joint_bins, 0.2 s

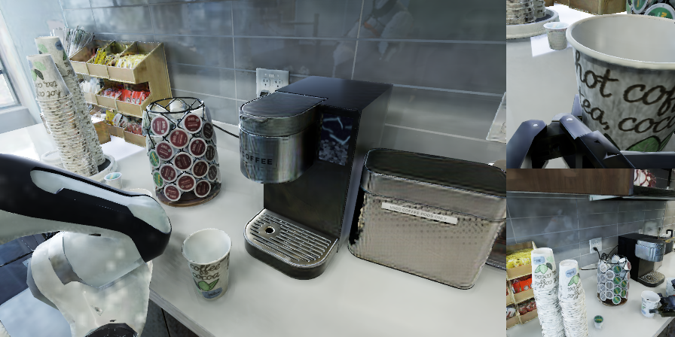R joints 66 -37 -106 -154 69 131 22, 431 -16 50, 60 78 -19, 80 -61 0, 70. Camera 175 -558 474, 70 53 -48, 59 -80 -2

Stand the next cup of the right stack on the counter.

128 127 127 128 128 128 128 202
